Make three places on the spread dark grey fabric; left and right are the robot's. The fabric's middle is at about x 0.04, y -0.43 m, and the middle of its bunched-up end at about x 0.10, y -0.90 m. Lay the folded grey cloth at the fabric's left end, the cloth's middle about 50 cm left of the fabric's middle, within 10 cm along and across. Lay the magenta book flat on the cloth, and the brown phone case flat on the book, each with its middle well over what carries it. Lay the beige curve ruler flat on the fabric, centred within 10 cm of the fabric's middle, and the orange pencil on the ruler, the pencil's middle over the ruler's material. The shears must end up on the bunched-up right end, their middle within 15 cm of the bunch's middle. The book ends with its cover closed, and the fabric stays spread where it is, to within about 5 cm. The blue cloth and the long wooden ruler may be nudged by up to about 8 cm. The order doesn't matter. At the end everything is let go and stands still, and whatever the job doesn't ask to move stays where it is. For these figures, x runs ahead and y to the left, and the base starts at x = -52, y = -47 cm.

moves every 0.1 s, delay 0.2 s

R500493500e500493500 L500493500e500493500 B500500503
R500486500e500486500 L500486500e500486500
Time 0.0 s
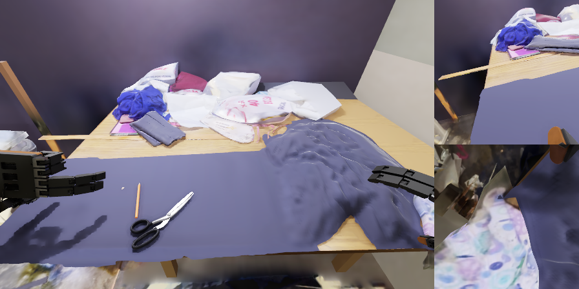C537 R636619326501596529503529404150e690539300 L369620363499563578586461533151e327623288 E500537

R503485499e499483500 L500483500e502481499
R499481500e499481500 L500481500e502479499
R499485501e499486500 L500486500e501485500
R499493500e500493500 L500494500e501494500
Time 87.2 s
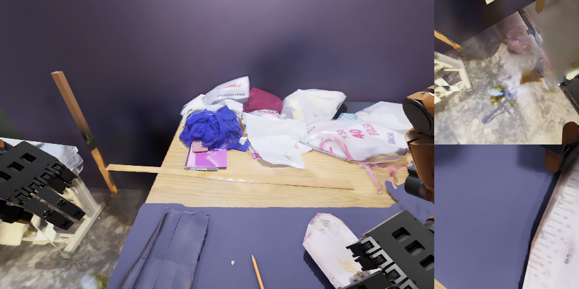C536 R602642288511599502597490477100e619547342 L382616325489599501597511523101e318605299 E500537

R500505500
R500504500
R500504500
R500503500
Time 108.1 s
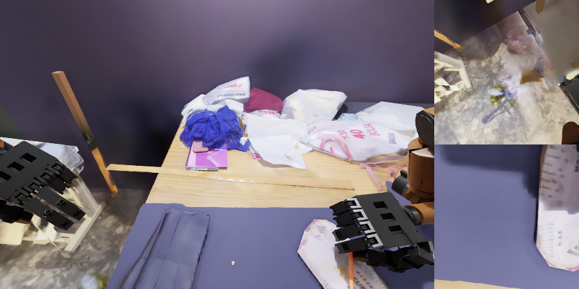C536 R593642308479598502589520458012e635558343 L382616325489599501597511523101e318605299 E500537

R500503500e515496499
R499502502
R500503500
R500503500
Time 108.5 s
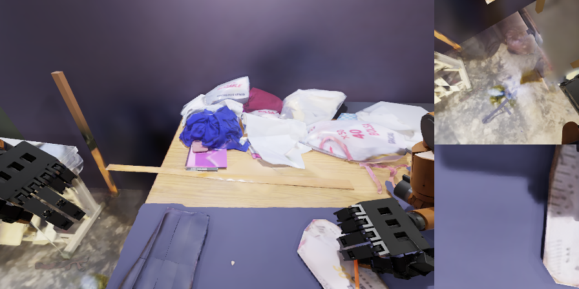C536 R594644308479598502589520459012e639560343 L382616325489599501597511523101e318605299 E500537

Re506499499
Re507498499
hold
hold
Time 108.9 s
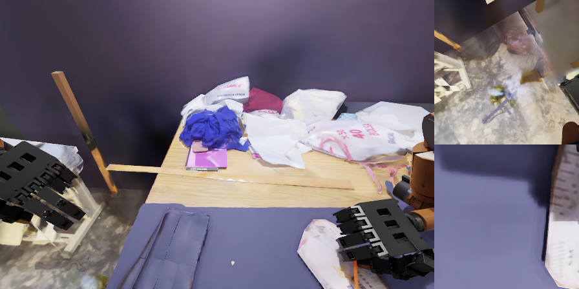C536 R594645308479598502589520459012e640560343 L382616325489599501597511523101e318605299 E500537

hold
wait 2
R500499499500500500517
R501498499500500500517
R500494500500500500505
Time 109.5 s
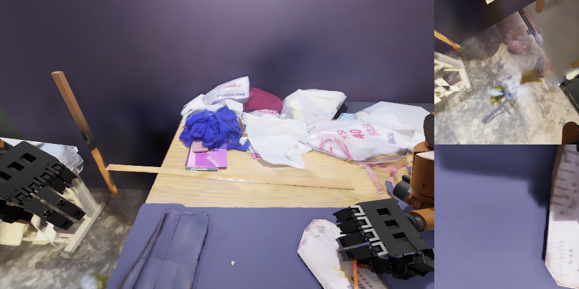C536 R594645308479598502589520459018e640560343 L382616325489599501597511523101e318605299 E500537

R499490500
R500474500501500500516e511468495
R500459500501500500516e515451491
R499454502501501500521
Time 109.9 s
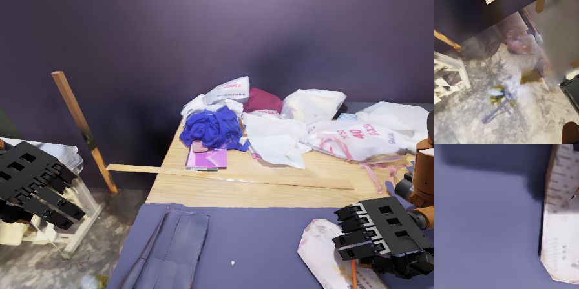C536 R594640307479598502589519459034e641555342 L382616325489599501597511523101e318605299 E500537

R500454502500501500515
R500474502501500501505
R500494502
hold
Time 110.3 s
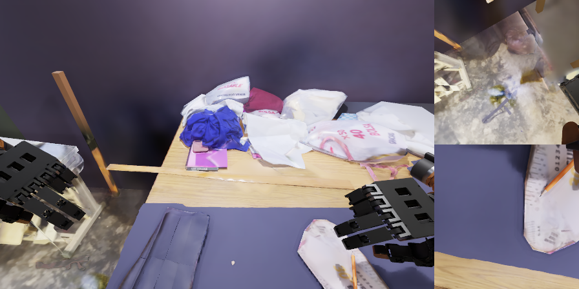C537 R594623307480598502589519458061e646536337 L382616325489599501597511523101e318605299 E500537

hold
hold
R498500501e499499500
R495502506501501500500e497499501
R491504514503503500500e495500501
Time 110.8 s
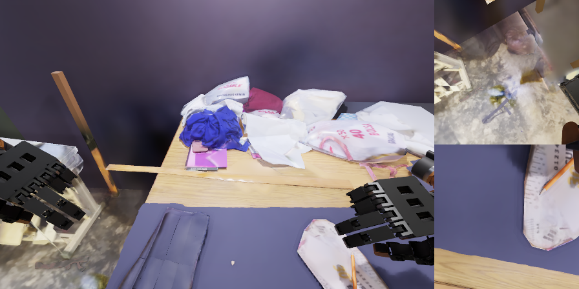C536 R594622308479598503589520458061e646535337 L382616325489599501597511523101e318605299 E500537

R486506521504504500500e493500502
R481506527505505500500e491500503
R477506533507506500500e489500503
R473506538508507501500e487501504
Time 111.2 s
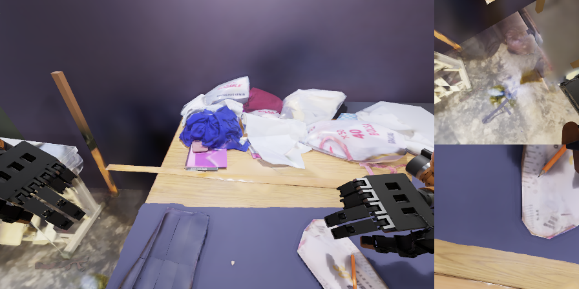C536 R589624315479597508586522455061e644535338 L382616325489599501597511523101e318605299 E500537

R469505543508508501500e485503505
R466503547508510502500e484503505
R463499551509511503500e483504505
R460497553508512503500e481504504
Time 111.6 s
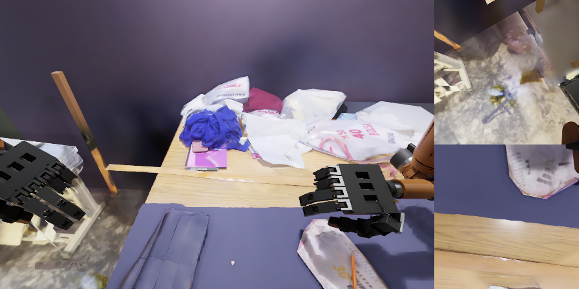C536 R576627333480595523580529448061e638535339 L382616325489599501597511523101e318605299 E500537

R458493555507513504500e480504504
R458489556507514506500e480505504
R458486556506515507500e479506504
R459483555504516507500e478506503
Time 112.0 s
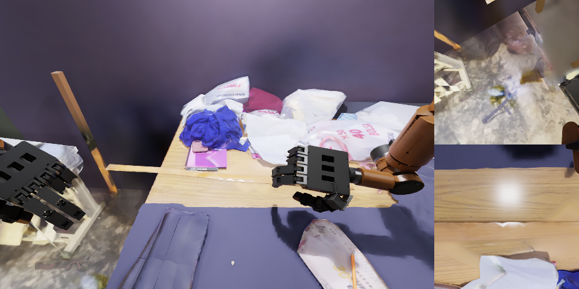C536 R559624357481590538566541437061e630537341 L382616325489599501597511523101e318605299 E500537

R461480553503517508500e478505502
R464479551501518509500e478507502
R467480549499518509500e477507501
R470480546498518510500e477507500
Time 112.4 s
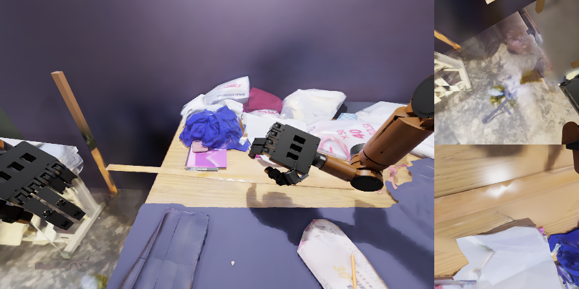C536 R540615385482586549539552424061e620540342 L382616325489599501597511523101e318605299 E500537

R474481541496519511500e478508500
R479485537493518511500e479507499
R482489533491518512500e479507498
R486492528491518512500e479508498
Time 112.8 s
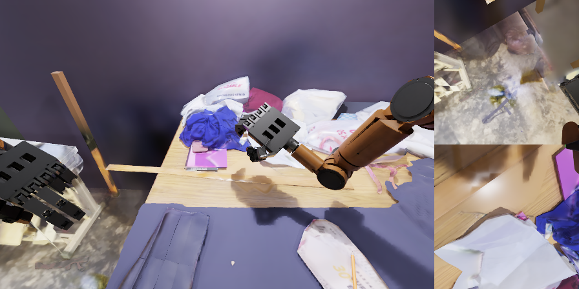C536 R530608402483586549511551415061e611543342 L382616325489599501597511523101e318605299 E500537

R488498523489516511500e480508497
R490503519487516511500e482507497
R493507514486515512500e482508497
R493512508486514511500e483507496
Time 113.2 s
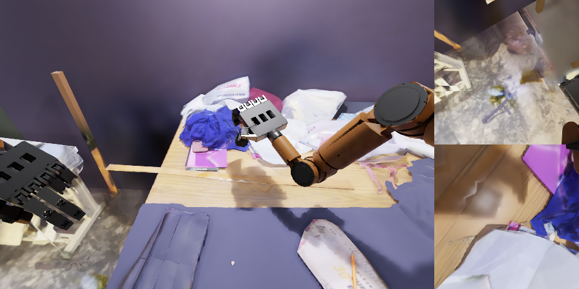C536 R525606415480589540479536409061e603546341 L382616325489599501597511523101e318605299 E500537

R494515504486513510500e484507496
R494517500486512510500e486506496
R494518497486511509500e487506496
R493519494486509509500e489505496
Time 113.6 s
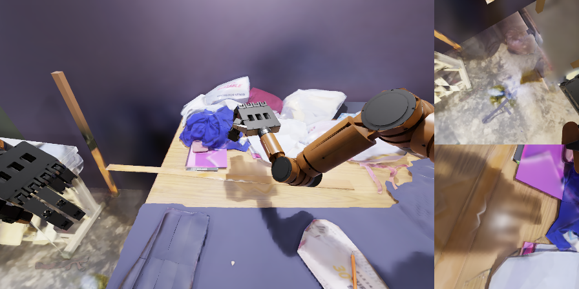C536 R523611418472593525455511411061e596549340 L382616325489599501597511523101e318605299 E500537

R494518493488508508500e490504496
R495516492489507506500e491504497
R494514492490506505500e493503497
R495512493493504505500e494503498
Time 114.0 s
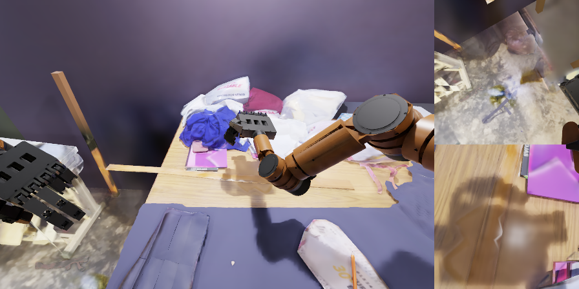C536 R520619416463592511443487419061e591551338 L382616325489599501597511523101e318605299 E500537

R496509494495503503500e496502498
R498505496497502501500e498501499
R499501498e500500500
hold
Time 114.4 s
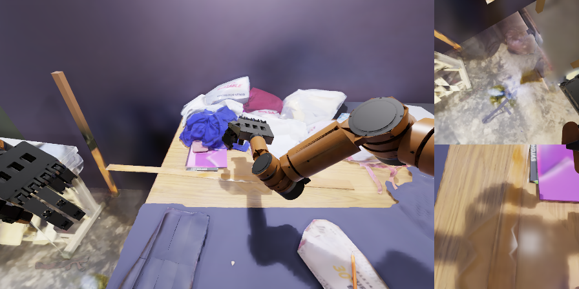C536 R519624413459591505439476424061e589552337 L382616325489599501597511523101e318605299 E500537

hold
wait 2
L501500501e500500500
L505498503500499498500e501501501
L510497507500497497500e502502501
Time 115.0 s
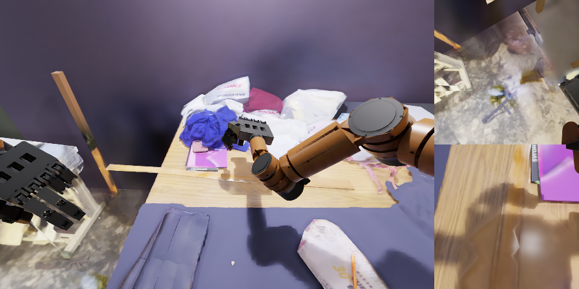C536 R519624413458591504439476424061e589553337 L382616325489599501597511523101e318605299 E500537

L515496510499496496500e503502501
L520494513499495494500e504503502
L523492517499493492500e505504502
L526490521499492492500e506504503
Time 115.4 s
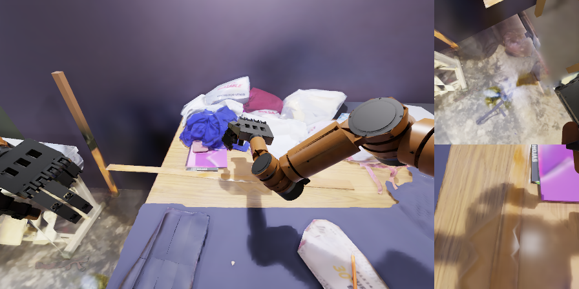C536 R519624413458591504439476424061e589553337 L388615329494600500596506528101e319606300 E500537

L529488524498491491500e507504504
L531487527498490490500e508505504
L532486530498489490500e509505505
L532484533497489490500e510505506
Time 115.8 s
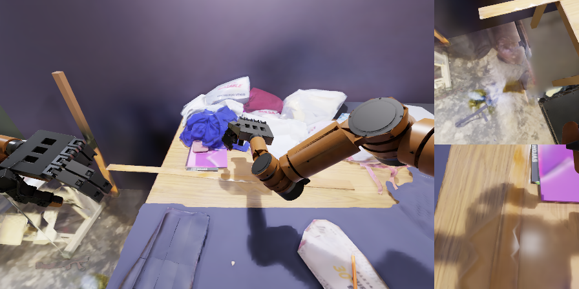C536 R519624413458591504439476424061e589553337 L401609340509600498590492542101e322608301 E500537

L533484535496488489500e511504507
L533483538496487489500e511505506
L532484539495487490500e513504507
L531485541494486490500e513504508
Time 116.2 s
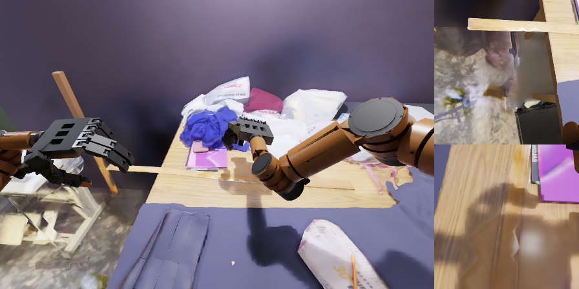C536 R519624413458591504439476424061e589552337 L414603354524597496580482557101e326610303 E500537

L530486542494486490500e514504508
L529488543494486491500e515503509
L528491542493485492500e515502509
L526494541492486493500e515502509
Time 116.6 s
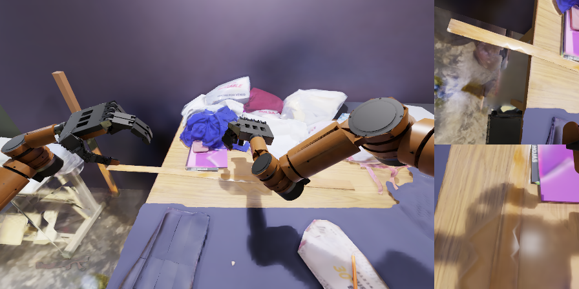C536 R519624413458591504439476424061e589553337 L427597373539592495562477575101e332612307 E500537

L525498539492486495500e516501511
L525500538492486496500e516500510
L524504535491486497500e516499511
L523507532491487498500e516498511
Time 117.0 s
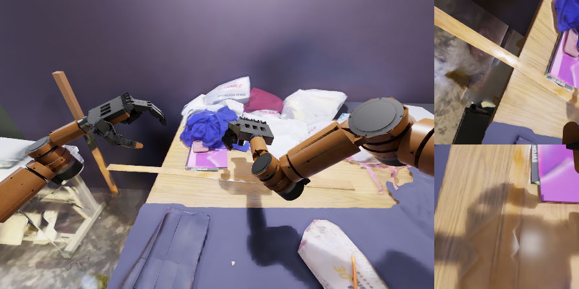C536 R519624413458591504439476424061e589553337 L438595391549587495541482589101e338612311 E500537

L523510528492488499500e516497511
L522512524491488500500e516496511
L520514520491488502500e516496511
L518516517492488504500e515495511
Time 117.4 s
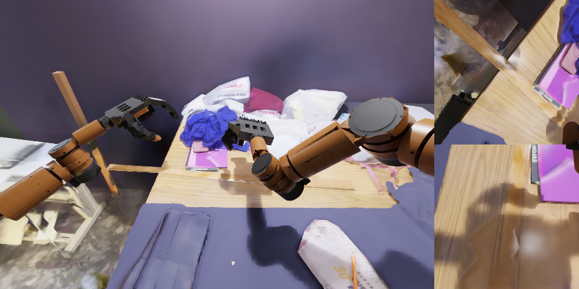C536 R519624413458591504439476424061e589553337 L447600406552585494521494598101e345611316 E500537

L515518514493489504500e515495510
L515518509493490504500e515495509
L512518507494490506500e514493510
L510517504494491506500e513492510
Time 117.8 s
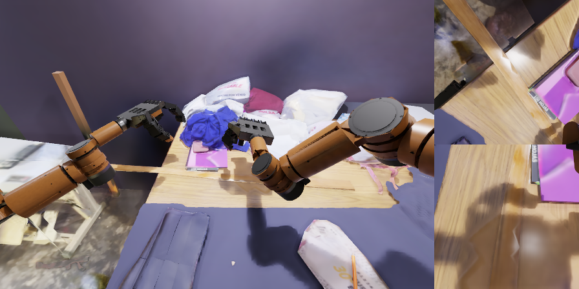C536 R519624413458591504439476424061e589553337 L454607413549587492503507600101e352609320 E500537

L507516502495492507500e513492509
L505515500496492507500e512492508
L504514498496493507500e511492508
L501512498497493507500e510492507
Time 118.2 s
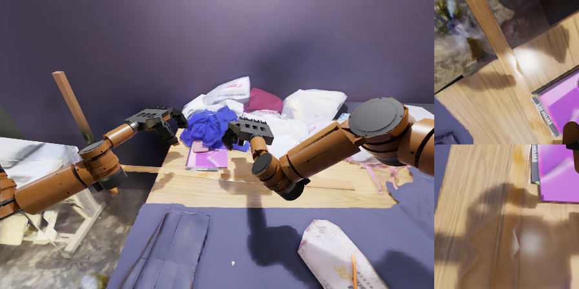C536 R519624413458591504439476424061e589553337 L457616415540591491485516598101e358606324 E500537

L500510497498493506500e509493507
L498509497498495507500e508493506
L498507497498495506500e508493505
L498505497499495505500e507494505
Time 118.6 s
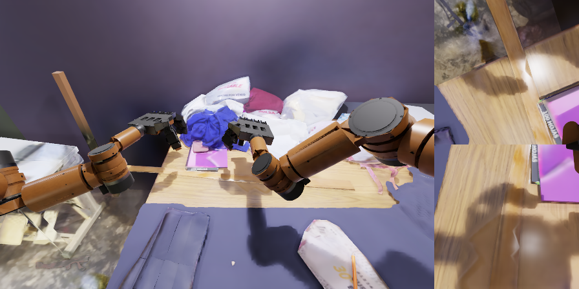C536 R519624413458591504439476424061e589553337 L456621414531595491474518595101e362603327 E500537

L497504497500497505500e505495504
L497503497500498503500e503496503
L498502498500498502500e503497502
Le503498502
